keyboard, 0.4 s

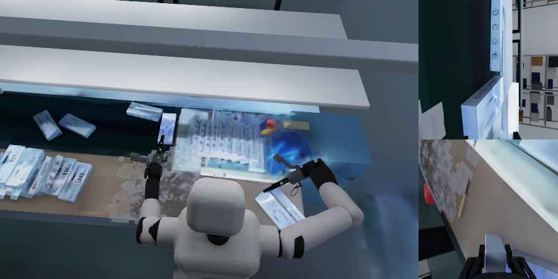R 327 1276 501, -72 67 -19, 57 72 40, 29. L -249 1286 804, 8 35 93, 4 -94 35, 69. Camera 1341, 1 84 54, 100 -2 0

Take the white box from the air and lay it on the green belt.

R> x29
